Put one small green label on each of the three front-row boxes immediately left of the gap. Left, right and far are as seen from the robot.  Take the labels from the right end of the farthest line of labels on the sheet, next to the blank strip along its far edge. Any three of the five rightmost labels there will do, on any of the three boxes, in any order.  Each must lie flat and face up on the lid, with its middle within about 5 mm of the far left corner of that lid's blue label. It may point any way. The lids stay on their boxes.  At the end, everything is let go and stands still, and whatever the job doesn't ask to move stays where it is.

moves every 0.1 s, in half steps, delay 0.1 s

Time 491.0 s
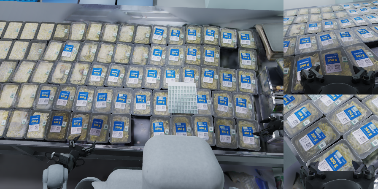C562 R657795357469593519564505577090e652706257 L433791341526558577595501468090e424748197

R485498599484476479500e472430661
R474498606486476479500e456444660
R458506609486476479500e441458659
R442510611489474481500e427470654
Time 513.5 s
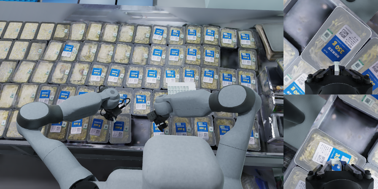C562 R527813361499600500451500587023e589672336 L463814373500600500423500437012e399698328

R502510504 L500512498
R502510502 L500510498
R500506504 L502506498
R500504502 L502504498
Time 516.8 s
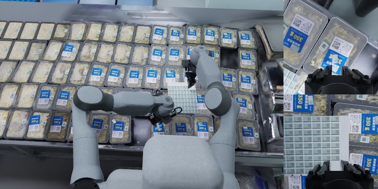C562 R576810430500600500501500600032e583701344 L526810364500600500412500453025e446702350

R492500501
R494500498
R494500498
hold
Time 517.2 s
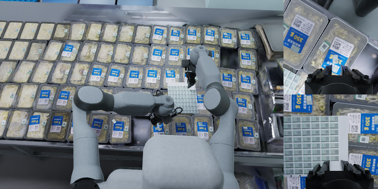C562 R576810430500600500502500600032e582702344 L526810364500600500412500453025e446702350

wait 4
L502504498
L506510494
R500508500 L509514489
R500514500 L513516487
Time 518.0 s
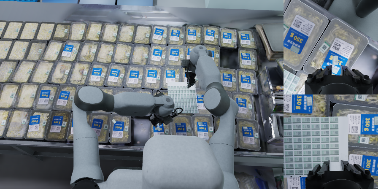C562 R576810430500600500501500600032e582702344 L527811363500600500412500452025e447703350

R500520500 L509518489
R498522500 L505518492
R496520498 L502514496
R498518498 L502510500
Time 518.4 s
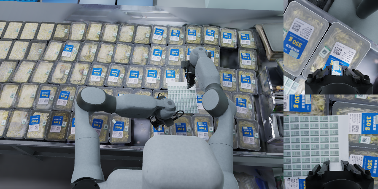C562 R576813430500600500502500600032e581705344 L528814361500600500412500452025e448705350

R498514500 L502508502e498514500
R498510500 L502508500e498514500
R498506500 L502506498
L498506500
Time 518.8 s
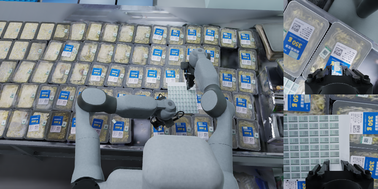C562 R576815430500600500502500600032e580707344 L529815361500600500412500453025e449707350

R500502498500498500483 L498504500500498500483
R500502498500498500483 L498504500500498500483
R500502498500500500489 L500506498500500500489
R502502500500500500494 L500504500
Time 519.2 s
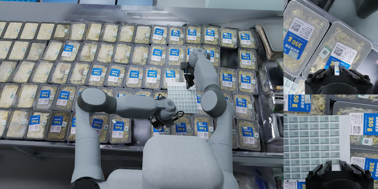C562 R575816430500600500501500600022e580707344 L529816361500600500412500452012e448707350

R502500500500500500494
R502500500500500500494
R502498500500500500504 L498498500500500500504
R502496500 L498492500
R502492500 L500484500
R502490500 L500476500
R502488500 L502472502
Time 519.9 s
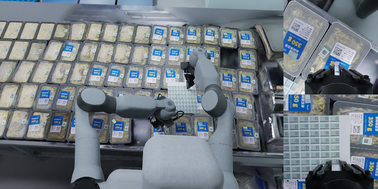C562 R575815430500600500501500600022e581706344 L528815361500600500412500452012e448706350

R502488500 L502472502
R502486502e504498500 L502476500
R500484502e504498500 L502480500
R498482500 L500488502
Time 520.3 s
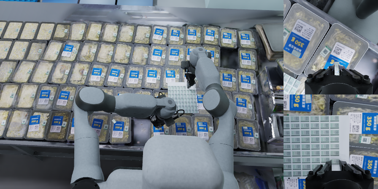C562 R576813430500600500501500600022e582704344 L528810361500600500412500452012e447704350

R498482498 L500492502
R500482500 L500494502
R500484500 L502494500
R500490500 L502494500
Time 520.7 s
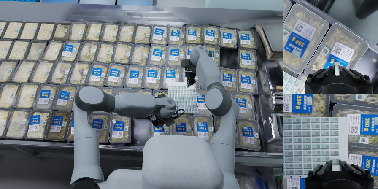C562 R576810430500600500501500600022e583702344 L528810361500600500412500452012e447704350

R500494500 L502494500
hold
hold
hold
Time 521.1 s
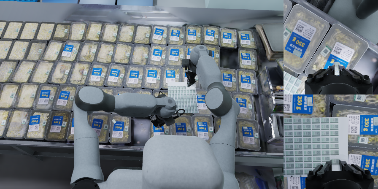C562 R576809430500600500501500600022e583701343 L529809361500600500412500452012e446703350

hold
R493496490500498500500 L486498503
R487496481500496500500 L472496506500496500500
R471492458498490500500 L443494512500494500500
R462488441498486500500 L421492514500492500500
R446484418500482500500 L387490518500490500500
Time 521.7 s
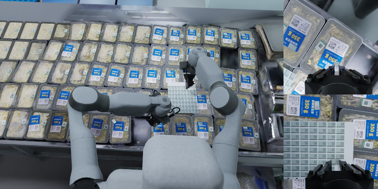C562 R571808424500600500497500600022e587694342 L520808362500600500414500449012e439702348

R439484402500480500500 L369488522500490500500
R430486393498478500500 L359490524500488500500
R430488393498476500500 L363492522500488500500e400470447
R430494395500476500500 L363498522500486502500e408474443
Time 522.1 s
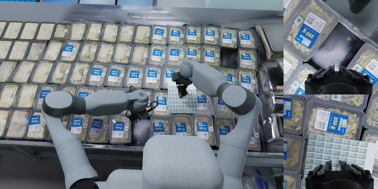C562 R558806406500600500483500599022e594681337 L494806367501600500418500442012e417698340

R428498395500478500500e519470483 L361502522500486502500
R428504393498478500500e509478489 L359510522500488500500
R424510395498476502500 L359512524500486500500
R426514395500476502500 L361516524500486500500
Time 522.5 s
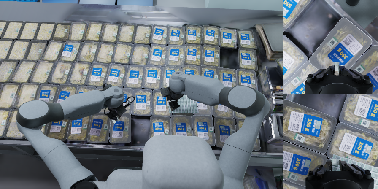C562 R544806385501600500468500595022e597675334 L465806372500600500424500435012e399695327

R426518393500476500500 L360518526500486500500
R437518406498480500500 L379520523500488502500
R448516424498484500500 L403516519500490502500
R466512450498490500500e472490506 L439510513500494500500
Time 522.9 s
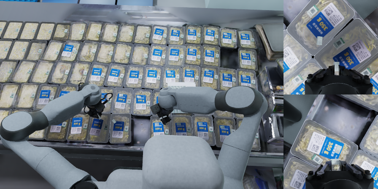C562 R532809367500600501455500589022e594673335 L440809376500600500430500429012e389696316

R477508466498492500500e472486504 L457508509
R493504486 L482504505
R497502492 L492502503
hold
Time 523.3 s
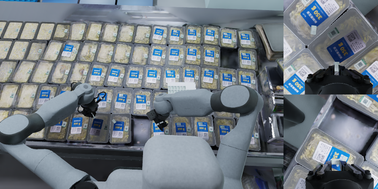C562 R527810362500600500451500587022e590672335 L433810378500600500432500427012e387697313

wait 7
R500506500 L500508498
R500512500 L498514496
R502518500 L497518492
R502518502 L498518494
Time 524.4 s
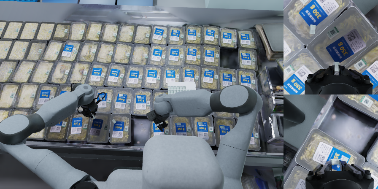C562 R527812361500600500451500587022e590672336 L433812378500600500431500427012e387697313

R500516502 L500516496
R500514500 L500512498
R500510500 L500508500
R500508502e490498503 L500508500
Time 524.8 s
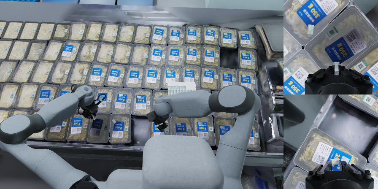C562 R528814361500600500451500587022e589674337 L433815377500600500431500427012e387698314

R500506502e490496501 L500506500
hold
hold
hold
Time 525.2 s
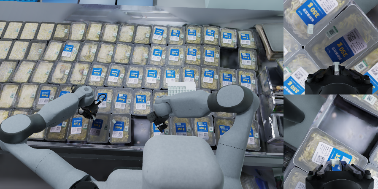C562 R528815361500600500451500587022e588674337 L433815377500600500431500427012e387699314

R498498502500500500514 L500500498500498500514
R500498502500500500510 L500500498500498500514
R500500502500500500507 L500500498500500500510
hold
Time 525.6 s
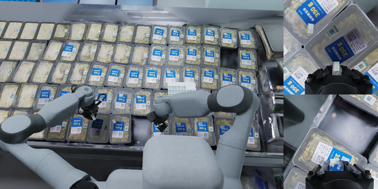C562 R528815362500600500451500587032e588674337 L432816378500600500432500427024e387699314

hold
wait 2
R500494498 L500494500
R500486498 L500486500
R510476499 L514478501
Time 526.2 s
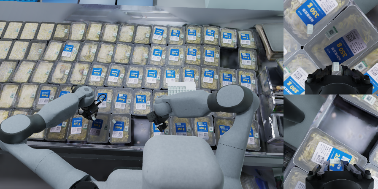C562 R528815361501600500451501587032e588673336 L432815377500600500432500427025e387698314

R518470501 L530474500500502500500
R540464503500504502500 L560470496502506500500
R558460502502506500500 L584468492502510500500
R583460504502508500500 L615472486500514498500
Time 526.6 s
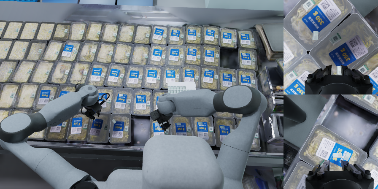C562 R533809361500600499452501588032e593669333 L440810376499600500431500428025e389697316

R594464501500508500500 L633478484500514498500
R604470502500510500500e560460443 L641484480500516500500
R602472500502510500500e558462442 L641490478500516500500
R604476502502510500500 L641494478500514500500
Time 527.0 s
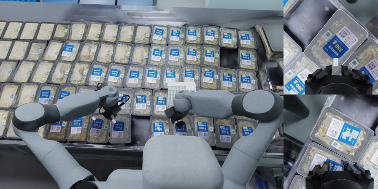C562 R551803361500600499456501590032e605662323 L466806373500600500424500435025e400695328

R602482500500508502500 L639498478500514500500
R604488500502510500500 L639504480500516498500
R602492500502510500500 L637506482500514498500
R600496497500508502500 L635512482500512500500
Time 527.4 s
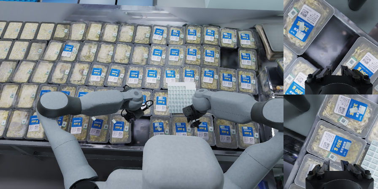C562 R572800361500600500461500592032e616659313 L494806368500600500418500443025e419697341

R602500500500510500500 L637514482500514500500
R586502502500510500500 L615514486500512500500
R570502501502508500500 L593512489500508500500
R546500501 L560508496
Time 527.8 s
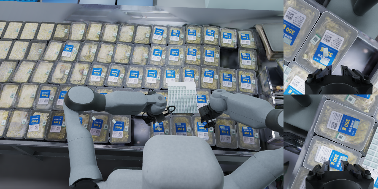C562 R590800360500600499465501594032e624660304 L519809364500600500413500451025e439700349

R528500502 L538504497500502498500
R512500503 L516502501
R506500502 L508500499
L504500500
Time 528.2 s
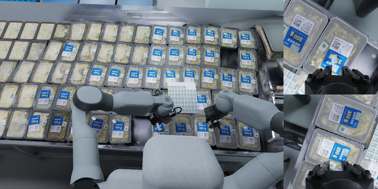C562 R595800360500600500467500594032e627660302 L526810364500600500412500452025e445702350

L504498500
hold
hold
hold
hold
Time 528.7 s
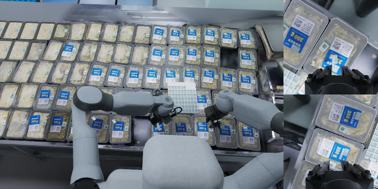C562 R595800361500600500467500594032e627660302 L526810364500600500412500452025e446702350

hold
L504506498
L506510496
L509516489500498502500
L509518487
L509520489498498500500
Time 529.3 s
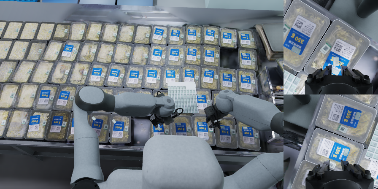C562 R595800361500600500467500594032e627660301 L528812362500600500413500451025e447703350

L504520494
L500516498
L500512498
L498508500
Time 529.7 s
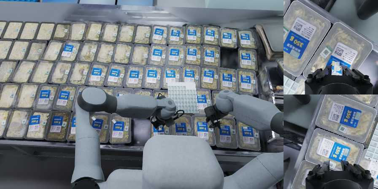C562 R595800361500600500467500594032e627660301 L529815361500600499413500451025e449706350

L498508500
L498508500
L498506500
L496506500502500502483
L496506500502500502483
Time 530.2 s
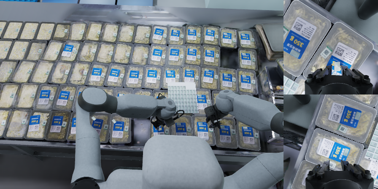C562 R595800361500600500467500594032e627660301 L529815361500600500413500450022e449706350

L498506498500500500489e496512498
L498504498e494512498
L498504498
L498504498
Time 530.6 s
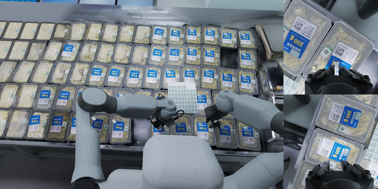C562 R595800361500600500467500594032e627660301 L529816362500600500413500450012e449707350

L498498498500502500504
L498494498
L498486498
L498478498
